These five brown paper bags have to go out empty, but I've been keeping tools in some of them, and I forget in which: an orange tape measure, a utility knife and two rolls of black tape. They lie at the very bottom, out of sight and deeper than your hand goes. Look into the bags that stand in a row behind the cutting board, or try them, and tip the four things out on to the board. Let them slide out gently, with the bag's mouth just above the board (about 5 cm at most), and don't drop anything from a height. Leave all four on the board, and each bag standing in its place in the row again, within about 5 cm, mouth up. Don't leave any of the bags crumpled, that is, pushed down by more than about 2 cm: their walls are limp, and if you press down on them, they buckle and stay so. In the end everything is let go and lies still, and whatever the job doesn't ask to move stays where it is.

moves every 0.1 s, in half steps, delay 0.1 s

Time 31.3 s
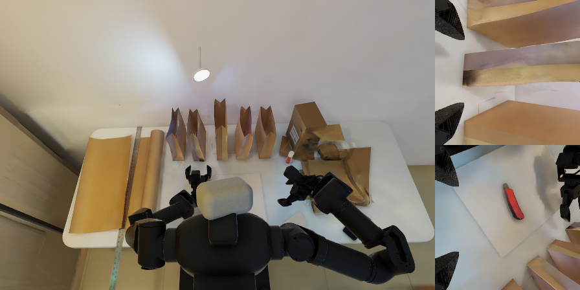C559 R568799360460588524551500586093e630730274 L464846423498533594600500503092e413781313

hold
L501504508e504500505
L500506532e518502515
L496508561503500501500e536504526
L490510582e555506536
L486514587503498503500e567504540
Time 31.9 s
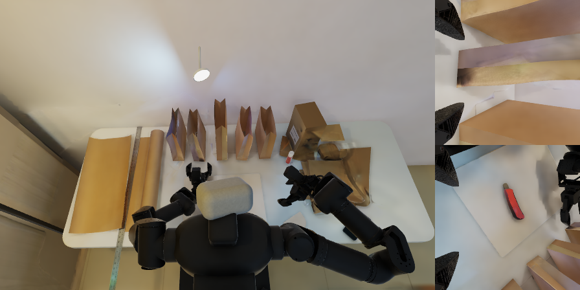C559 R568799360460588524551500586093e630730274 L464849430499533594600500501092e418781316

L486516583e572500543
L489518572500496500500e572494543
L492516556497498499500e566492537
L495512540e550492527
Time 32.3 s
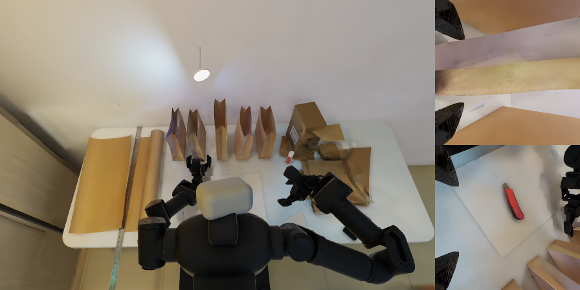C559 R568799360460588524551500586093e630730274 L463853445499532595600501501092e431781323

L493510523497498499500e531494517
L497504510e513496508
L495498504
L497498503
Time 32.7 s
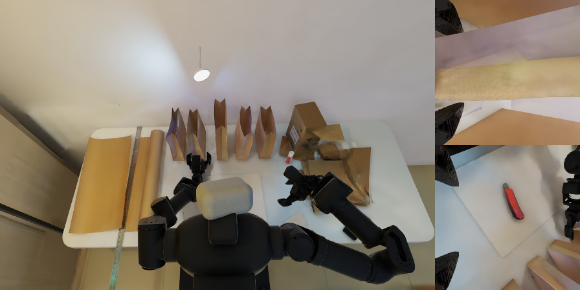C559 R568799360460588524551500586093e630730274 L463854449499534594600500501092e437780327

hold
hold
hold
L500498500500500500460
L500500500500500500460
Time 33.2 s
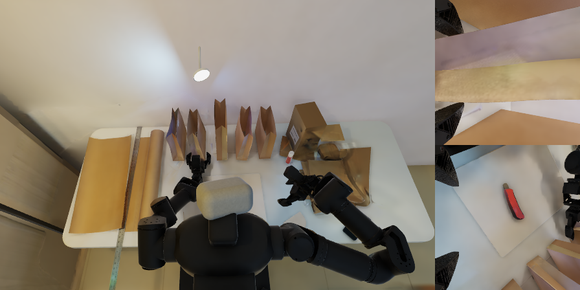C559 R568799360460588524551500586093e630730274 L463854449498534594600500502090e437780327

L500500500500500500460
L500500500500500500460
L500500500500500500460
L500500500500500500460
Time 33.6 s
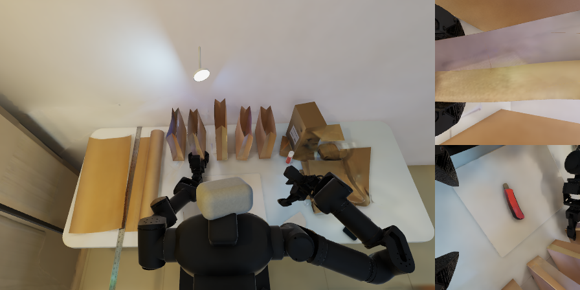C559 R568799360460588524551500586093e630730274 L463854449499534594600500502068e437780327

L500500500500500500460
L500488487
L500476477
L501458442
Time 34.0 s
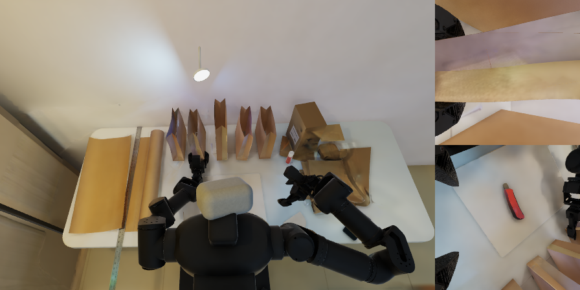C559 R568799360460588524551500586093e630730274 L462853448498534594600500502068e432781325

L503444416502504499490
L505442403502508499490
L503440404501508497490
L503438404501506497490
